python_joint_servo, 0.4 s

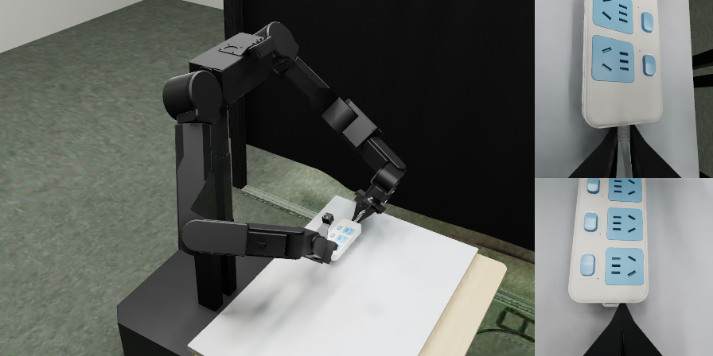R joints -24 30 46 -82 -18 50 30, 482 -82 33, 13 62 -78, 99 -6 11, 0. L joints 38 -23 -53 54 60 -71 -68, 486 109 35, -35 -47 -81, -93 5 37, 11. Torso joints 60. Base. Camera 1009 -1291 1209, -43 71 -56, 85 52 0
right.servo_j([-0.426, 0.530, 0.807, -1.439, -0.313, 0.869, 0.525])
right.gripper.move(0.000)
left.servo_j([0.669, -0.400, -0.923, 0.946, 1.041, -1.247, -1.182])
left.gripper.move(0.011)
torso.move(0.060)
base.move(0.000, 0.000, 0.000)

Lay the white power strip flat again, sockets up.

right.servo_j([-0.430, 0.509, 0.814, -1.378, -0.305, 0.886, 0.476])
left.servo_j([0.705, -0.352, -0.963, 0.795, 1.050, -1.322, -1.161])
left.gripper.move(0.000)
